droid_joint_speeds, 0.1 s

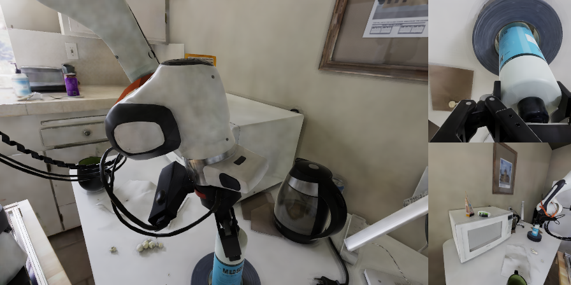R joints -16 1 -30 -153 8 171 -11, 337 -360 162, 20 -20 -96, 69 72 -1, 62. Camera 65 -519 502, 71 59 -38, 66 -75 8

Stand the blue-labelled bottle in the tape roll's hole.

[0.00, 0.00, 0.00, 0.00, -0.02, 0.00, 0.02, 0.68]
